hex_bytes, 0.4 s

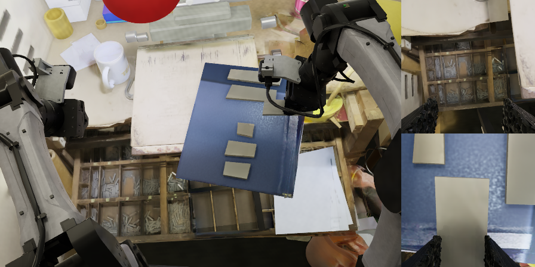R 133 639 444, -32 95 4, 18 2 98, 35. L -301 584 391, 4 88 48, 100 -1 -7, 50. Camera 816, -7 86 51, 100 8 0

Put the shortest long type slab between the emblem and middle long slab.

9E184492D8368727CCFFF80080080080080080076F
